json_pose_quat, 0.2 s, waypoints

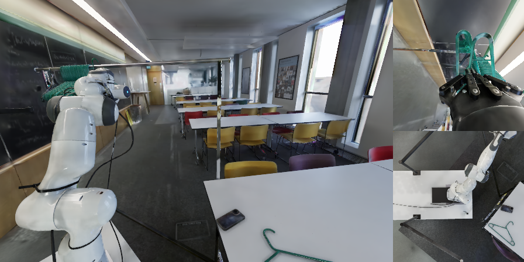R 317 780 680, -34 94 0, -4 -1 100, 6. Camera -22 -540 721, 70 66 -29, 68 -73 -3
{"arm": {"position": [0.317, 0.780, 0.680], "rotation": [0.108, 0.134, -0.696, -0.697], "gripper": 0.006}}

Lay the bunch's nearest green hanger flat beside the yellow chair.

{"arm": {"position": [0.317, 0.779, 0.688], "rotation": [0.111, 0.138, -0.696, -0.696], "gripper": 0.000}}
